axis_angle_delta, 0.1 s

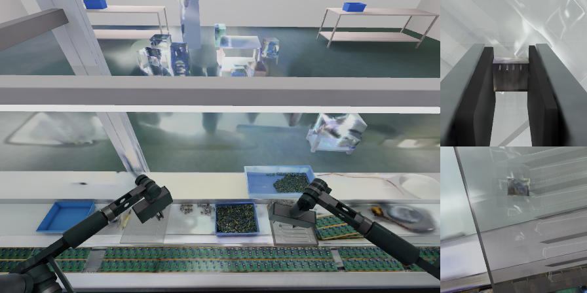R 455 -284 96, 21 -4 -98, -24 -97 -1, 80. L 514 267 37, 0 -1 -100, 67 -74 1, 12. Base. Camera 106 -2 893, 71 -2 -70, -1 -100 1

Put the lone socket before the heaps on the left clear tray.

right position: 0.0 0.0 0.0; rotation: 0.62 -0.13 0.77 0.1; gripper: 8.0
left position: -0.1 0.0 -0.8; rotation: 0.20 0.45 -0.87 0.4; gripper: 2.5
base: 0.0 0.0 0.0
